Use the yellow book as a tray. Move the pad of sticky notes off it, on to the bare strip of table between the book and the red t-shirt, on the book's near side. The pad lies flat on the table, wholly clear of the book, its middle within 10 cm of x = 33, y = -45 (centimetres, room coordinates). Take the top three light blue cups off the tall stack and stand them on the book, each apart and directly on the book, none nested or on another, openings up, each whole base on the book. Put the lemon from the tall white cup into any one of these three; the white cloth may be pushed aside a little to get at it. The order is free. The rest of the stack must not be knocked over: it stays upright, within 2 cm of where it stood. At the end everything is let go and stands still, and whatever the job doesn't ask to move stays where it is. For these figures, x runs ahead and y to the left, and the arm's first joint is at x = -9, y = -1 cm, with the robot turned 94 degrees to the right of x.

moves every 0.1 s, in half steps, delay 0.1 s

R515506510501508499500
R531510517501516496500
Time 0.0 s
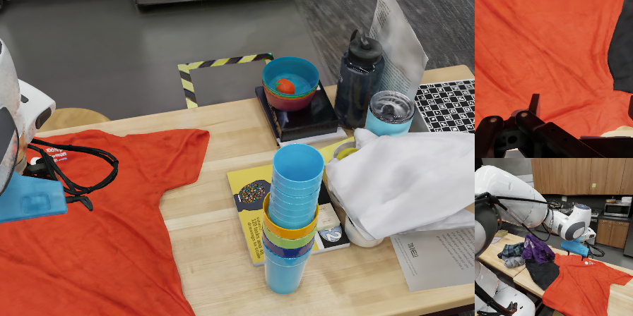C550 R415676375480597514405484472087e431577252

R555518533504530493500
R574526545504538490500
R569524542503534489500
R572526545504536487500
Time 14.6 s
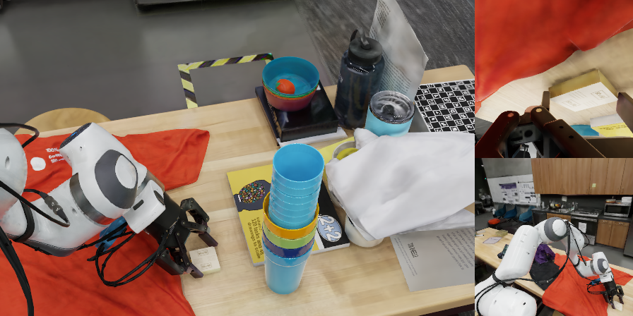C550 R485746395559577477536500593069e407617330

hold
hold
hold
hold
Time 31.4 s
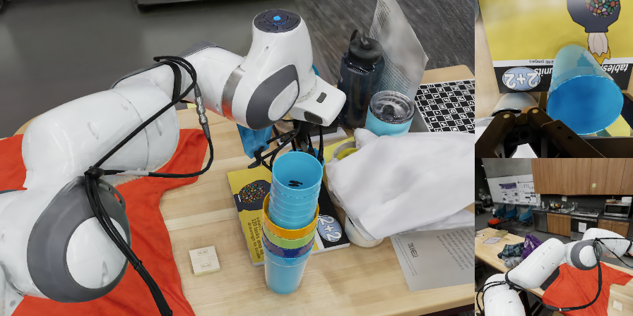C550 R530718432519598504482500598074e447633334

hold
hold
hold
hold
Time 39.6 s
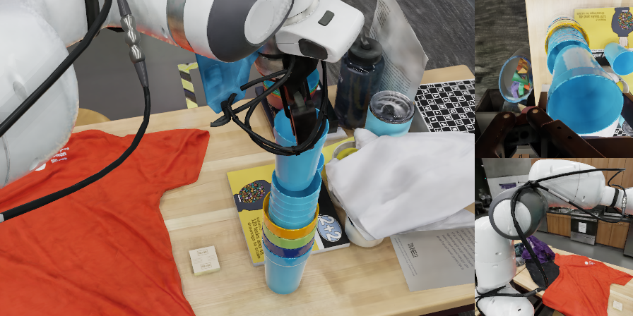C550 R518641387519598505482499598074e433582290

R482454587
R487496602494502494490
R497514583494502494490
R503526581494502494490
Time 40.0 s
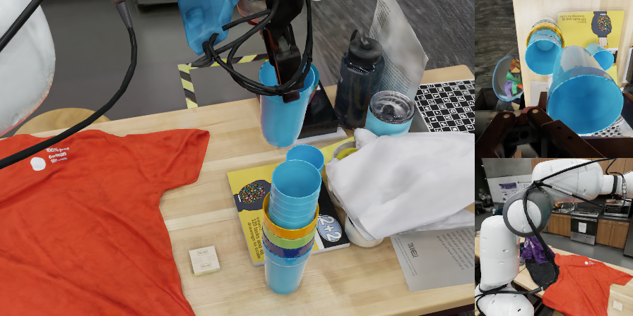C550 R513635399518598505481498598074e432586298

R503528581496502496490
R500528586
R503520569
R503532567
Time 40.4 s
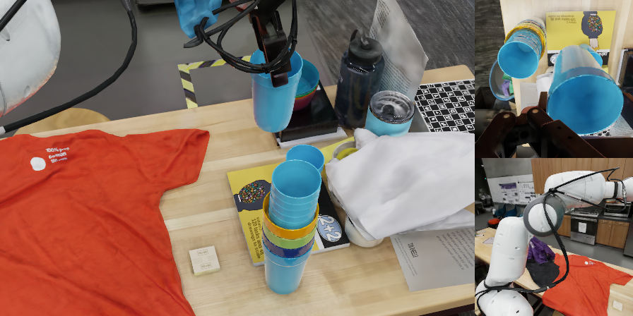C550 R511639411519598504481500598074e431592309

R503544567
R500556569
R502546557501506499490
R505554554501508499490
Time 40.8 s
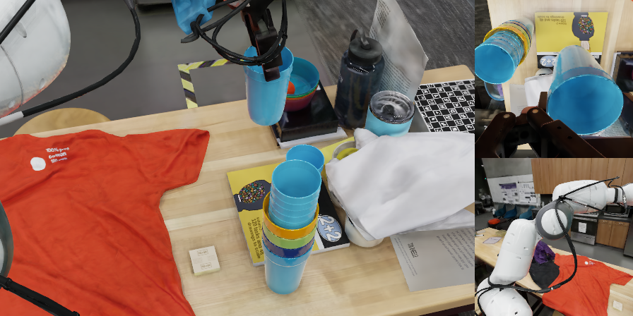C550 R508647419519598503479501598074e432598316

R505560554503508497490
R505570557504508499490
R509558550506508497490
R509562552506508497490
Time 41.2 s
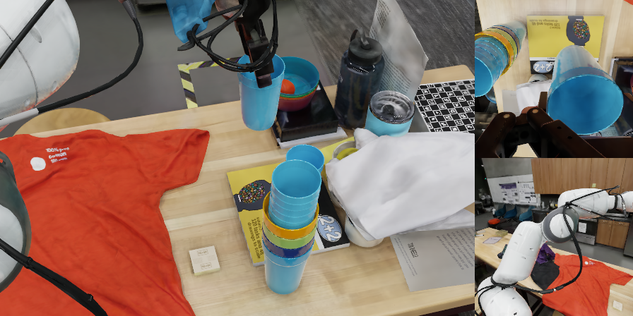C550 R507655424519598501479503598074e433603321

R509564555507508496490
R506572561509508497490
R509558552507508496490
R511564548506508497490
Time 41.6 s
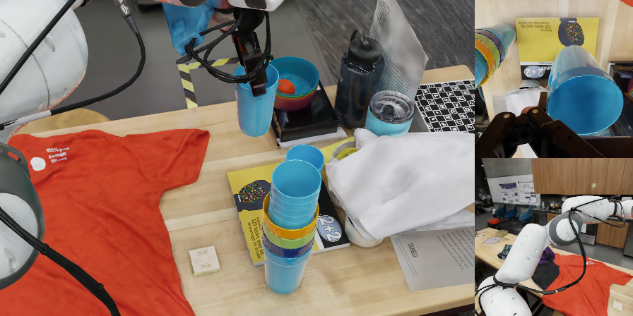C550 R505665431519598501479503598074e433609325

R511570545507506499490
R511580548507506499490
R512566541507508499490
R512570536509508497490
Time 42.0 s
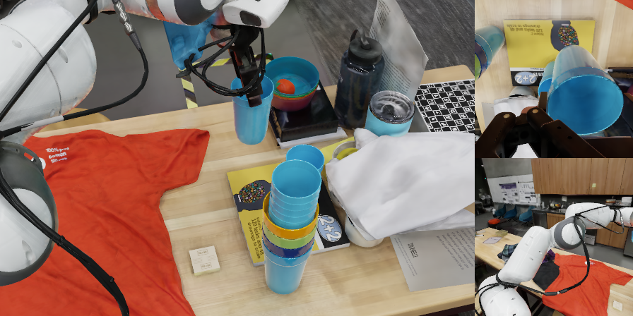C550 R504678436519598501479504598074e434615329

R514574531509508497490
R511584528507508499490
R511572520507508499490
R511578514508508500490
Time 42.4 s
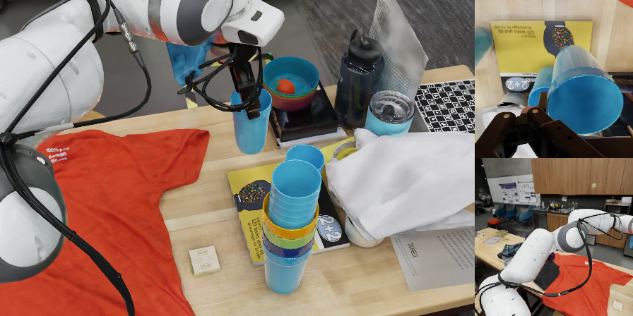C550 R504687439520598501479503598074e434619332

R513582510508506500490
R511590506507506502490
R508574503507506502490
R508570503507506502490
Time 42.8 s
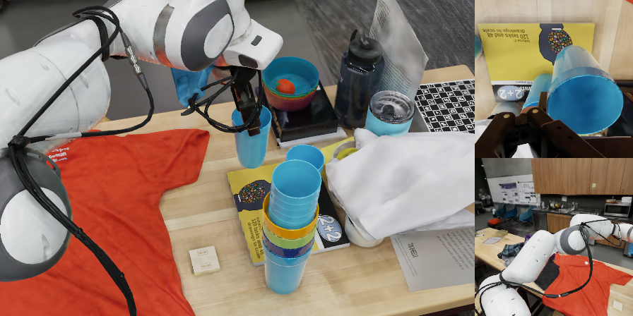C550 R505699440521598501480503598074e434623334

R507564504507506502490
R507558504507506502490
R507554504507506502490
R508536503507506499490
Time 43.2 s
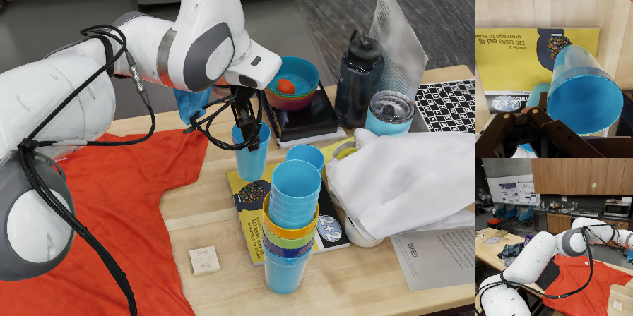C550 R504709440520598501480503598074e433626335

R508530503507506499490
R507526504507506502490
R506524503507506502490
R507526504507506502490
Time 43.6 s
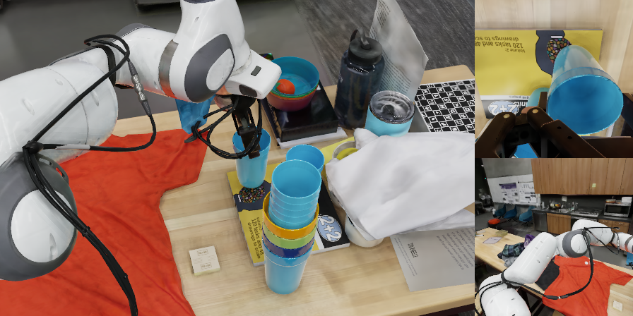C550 R505713440521598501480503598074e433627336

R507520504507506502490
R508520503507506502490
R507520504507506502490
R507522504507506502490
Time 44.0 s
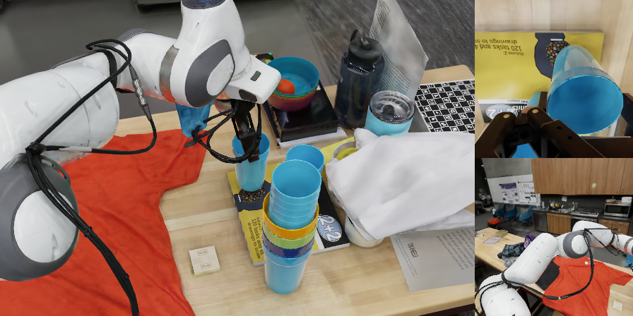C550 R505716440520598501480503598074e434628336

R507518504508506500490
R508514503507506499490
R508510503506506500490
R506506503506506500490
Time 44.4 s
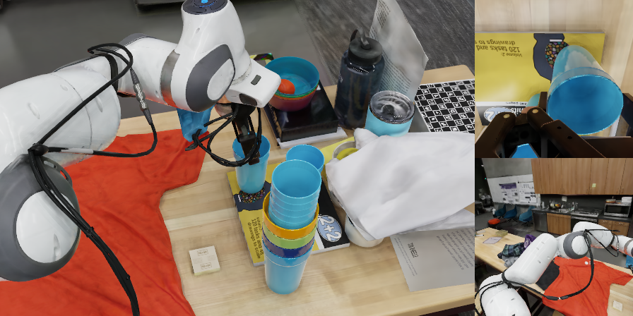C550 R505718440520598501480503598074e434629336

R506504503506506500490
R506504503506506500490
R507504502506506500490
R504502499504504501490
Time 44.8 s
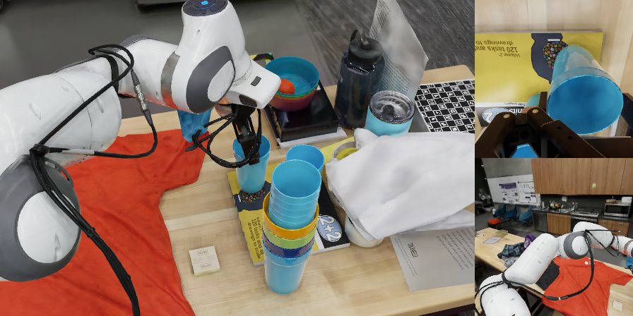C550 R505718441521598502481502598074e434629336

hold
hold
R497500497
R497500497
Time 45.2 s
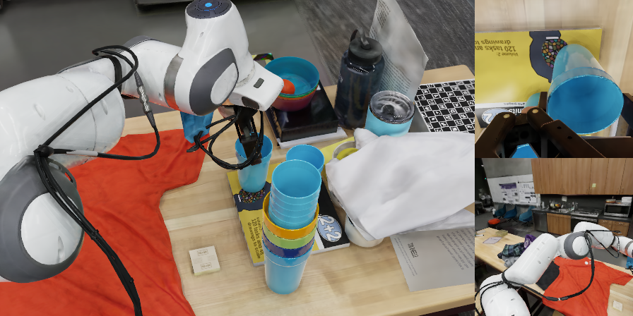C550 R506718441520598504482500598074e434629336

R497500497
R496500499
R496500499
hold
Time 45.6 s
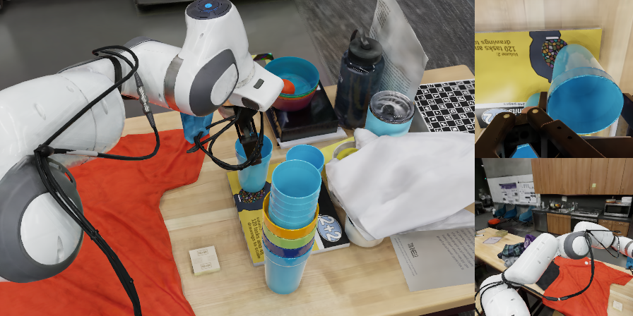C550 R506718441520598504482500598074e434628336

hold
hold
R497498497500502500514
R499494499500502500514
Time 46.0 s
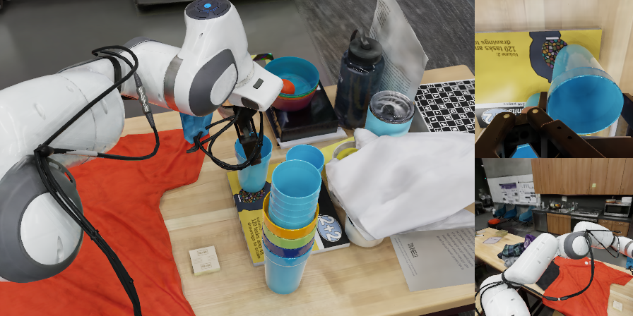C550 R506718441520598504482500598074e434628336

R499482499500500500514
R501470499499500499508
R506436494
R506410492
